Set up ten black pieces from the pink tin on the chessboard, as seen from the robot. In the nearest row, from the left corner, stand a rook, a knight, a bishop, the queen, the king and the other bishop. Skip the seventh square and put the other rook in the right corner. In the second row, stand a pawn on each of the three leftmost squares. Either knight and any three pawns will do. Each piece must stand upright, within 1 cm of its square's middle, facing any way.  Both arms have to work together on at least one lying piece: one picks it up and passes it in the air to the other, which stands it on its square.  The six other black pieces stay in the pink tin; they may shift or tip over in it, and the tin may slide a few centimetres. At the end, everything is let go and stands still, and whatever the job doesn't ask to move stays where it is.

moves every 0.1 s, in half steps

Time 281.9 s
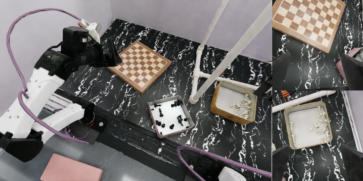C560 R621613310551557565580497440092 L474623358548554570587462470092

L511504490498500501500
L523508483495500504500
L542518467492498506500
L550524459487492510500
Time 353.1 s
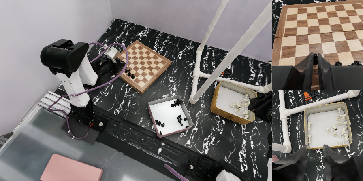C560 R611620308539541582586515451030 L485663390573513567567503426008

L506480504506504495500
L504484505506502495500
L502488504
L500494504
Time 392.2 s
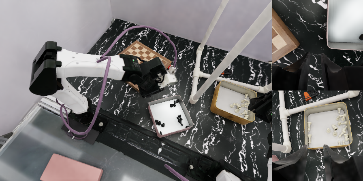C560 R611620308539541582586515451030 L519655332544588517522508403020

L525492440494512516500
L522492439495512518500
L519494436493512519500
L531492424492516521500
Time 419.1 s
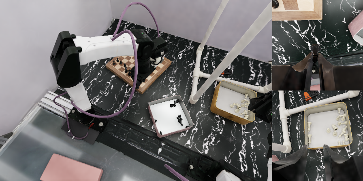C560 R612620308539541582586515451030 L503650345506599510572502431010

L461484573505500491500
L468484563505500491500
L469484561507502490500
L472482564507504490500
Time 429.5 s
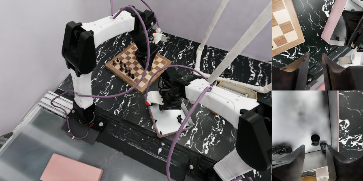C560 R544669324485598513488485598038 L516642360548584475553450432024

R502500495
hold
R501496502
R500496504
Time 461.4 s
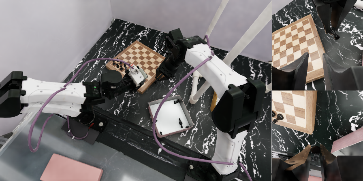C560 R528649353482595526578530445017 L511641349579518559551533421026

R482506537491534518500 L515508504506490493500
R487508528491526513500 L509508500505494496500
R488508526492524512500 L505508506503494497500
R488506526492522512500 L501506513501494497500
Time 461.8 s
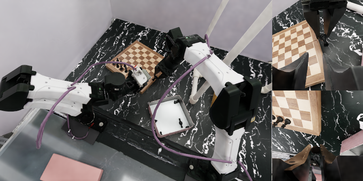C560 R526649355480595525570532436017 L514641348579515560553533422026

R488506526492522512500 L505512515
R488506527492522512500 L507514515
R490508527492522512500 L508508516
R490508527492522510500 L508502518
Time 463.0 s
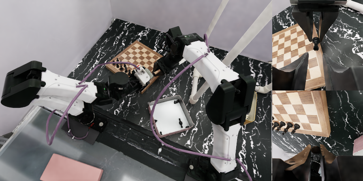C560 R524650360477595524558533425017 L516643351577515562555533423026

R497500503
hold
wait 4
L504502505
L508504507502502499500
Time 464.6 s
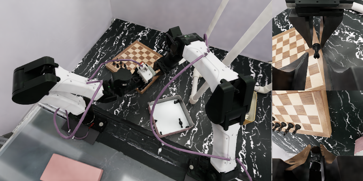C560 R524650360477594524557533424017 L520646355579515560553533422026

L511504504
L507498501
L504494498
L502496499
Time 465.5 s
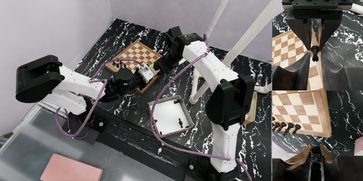C560 R524650360477594524557533424017 L521646356580514558552533421015

L500502500500500500488
hold
hold
hold
hold
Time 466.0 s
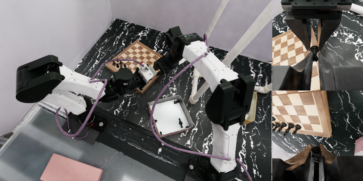C560 R524650360477594524557533424017 L521646356580514558552533421009

hold
hold
hold
R502500499500500500514
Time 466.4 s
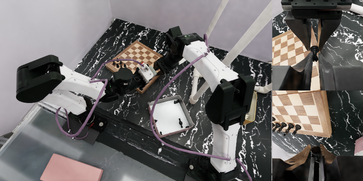C560 R524650360477594524557533424018 L521646356580514558552533421009

R502500499500500500511
R500500500500500500509
L497504499
L497504499
L497504499
R506488499 L497504499
R515478500 L497506499
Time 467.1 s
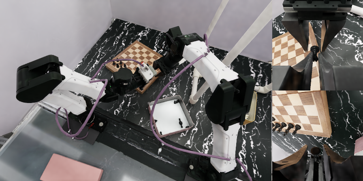C560 R524650360477595523557532424028 L521645356580513558552533421009

R523452487505492497500 L497504499
R530428479513484494500 L497504499
R527434478513484494500 L497504499
R525418464522476490500 L497504499
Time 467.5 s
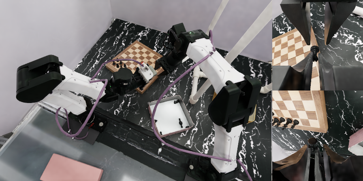C560 R527644358477594524561533428028 L521645356580513558552533421009

R523416454526468486500 L497504499
R519438460522472485500 L497504499
R524446452522468481500 L493498494
R525456444522466477500 L488494488
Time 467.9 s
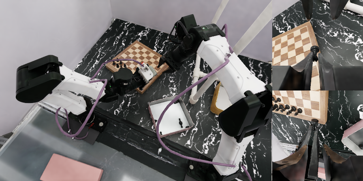C560 R530632352477592533571539441028 L521645356580514558552533421009

R519478451517472479500 L489492490
R521466446522468477500 L481492482
R526456446527464477500 L473498475496500506500
R521470459521472479500 L477506478496500506500
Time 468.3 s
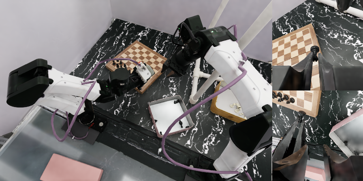C560 R532627344479591536580537453028 L519642354580512559553533421009

R525464458525468477500 L478510486487500515500
R529466453528466474500 L482526495479498525500
R538470438530462469500 L486534502468498539500
R540460435536458468500 L493518508463496539500
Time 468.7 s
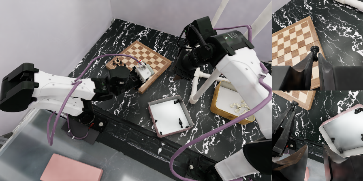C560 R536621333481588543591533473028 L516641353578523558550532420009

R542456439538458467500 L492520512458496543500
R545460444539458466500 L488536508456498547500
R533480471529470471500 L486550502451500551500
R520496495519482480500 L483552497451500551500
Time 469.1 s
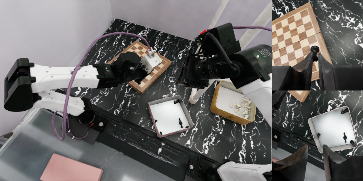C560 R541613322481583553597525495028 L516641356569547555547528416009

R509508514511492486500 L483542497450498550500
R502516519506496489500 L482536495451498547500
R501514517505498491500 L480534496451498547500
R499512518504498494500 L478532495450496545500
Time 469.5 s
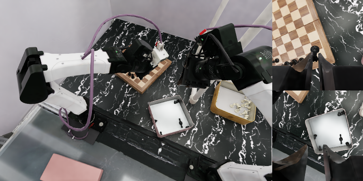C560 R542613323483582555598522498028 L515644358555570545544521413009

R499512516 L477532493451496547500
R499510512 L475528494450496545500
R499508507 L474526492450496545500
R499504503 L472524491450496545500
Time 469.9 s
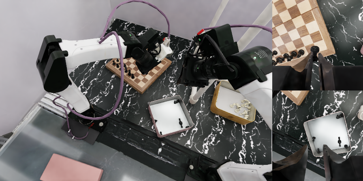C560 R542615324484582555598520499028 L515646361538587531542513410009

L471534489451496547500
L470544487451496547500
L470558483460496536500
L471560480470498525500
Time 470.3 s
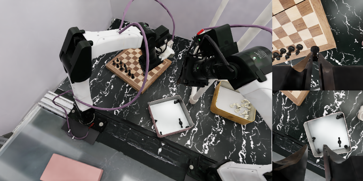C560 R542615325484582555598520499028 L513652362520597516542506410009

L475552479480498514500
L483544482486498509500
L487544486487498506500
L494540492491498504500
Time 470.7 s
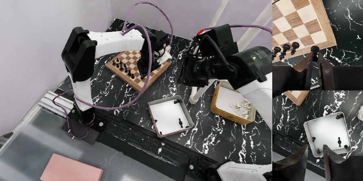C560 R542615325484582555598520499028 L511656360516598512542504409009

L498540496492498502500
L498540496490498502500
L498540496490498502500
L497538495490498502500
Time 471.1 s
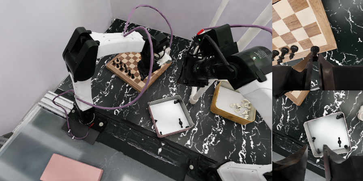C560 R542615325484582555598520499028 L511659360515598511542504409009

L496534495490498502500
L495528494492498502500
L497522495492498502500
L495520494492498502500
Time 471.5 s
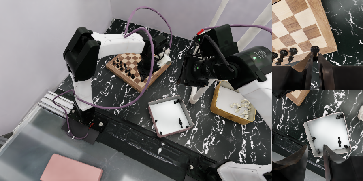C560 R542615325484582555598520499028 L511661360516598511542504409009

L495518494493498503500
L495518494493498503500
L495518494493498503500
L495514494493498503500
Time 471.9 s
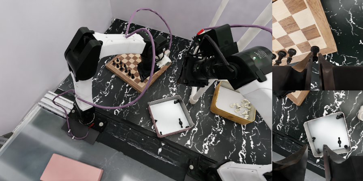C560 R542615325484582555598520499028 L511663360514599509542502409009

L497506497
hold
hold
hold
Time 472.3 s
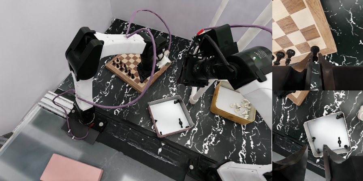C560 R542615324484582555598520499028 L511664360514599508543501410009

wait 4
L499502498
L499508498499500503500
L499516498496500506500
L500524496494500507500
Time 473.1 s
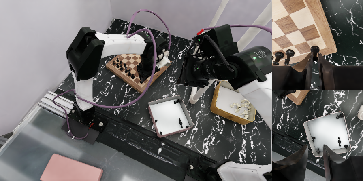C560 R542615324484582555598520499028 L510664359513599507543501410009

L500522496494500507500
L501514497
L504502498499502503511
L504498500500502500511
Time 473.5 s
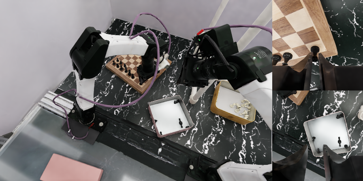C560 R542615324484582555598520499028 L510668359510599504543500410015

L504498500500502500509
L504496500
L504496500
L504496500
L508482503505502496500
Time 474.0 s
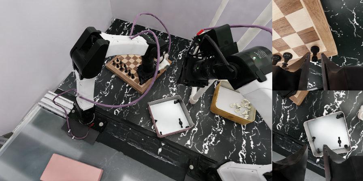C560 R542615324484582555598520499028 L510668359509599504543500410019

L508468503507500490500
L505438502507500490500
L502410499507500490500
L485384487507502490526
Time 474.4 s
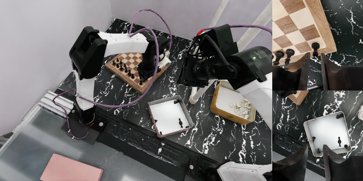C560 R542615324484582555598520499028 L511662360511599506543500410023

L465376472506502493526
L436382452503500497518
L422392441
L439426453
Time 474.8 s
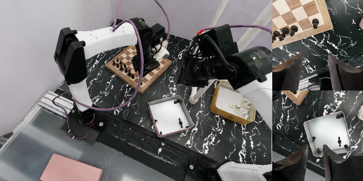C560 R542615324484582555598520499028 L504645355515599508544501410045

L460458470
L482484484
L492496493
L497496495
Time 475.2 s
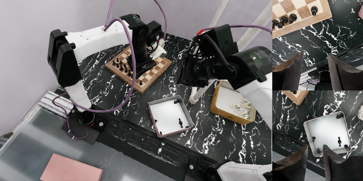C560 R542615324484582555598520499028 L501642353514599507544501410045

L498496496
L499496498
L499496498
L499496498
L499496498
L499496498
L499496498
hold
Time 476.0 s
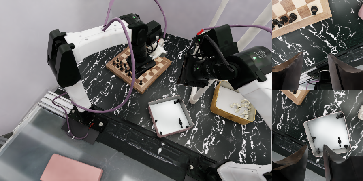C560 R542615324484582555598520499028 L501641353514599508544501410045

hold
hold
hold
hold
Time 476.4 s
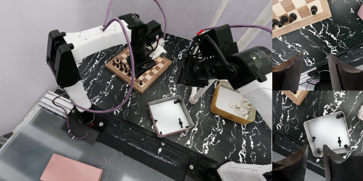C560 R542615324484582555598520499028 L501641353515599508544501410045

hold
hold
hold
hold
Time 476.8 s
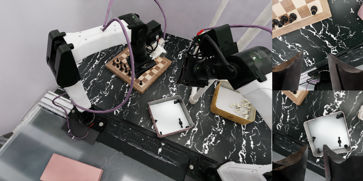C560 R542615324484582555598520499028 L501641353515599508544501410045

hold
hold
hold
hold
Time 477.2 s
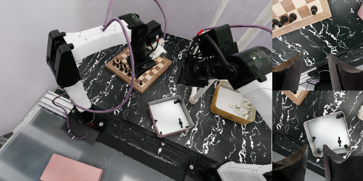C560 R542615324484582555598520499028 L501641353515599508544501410045

done
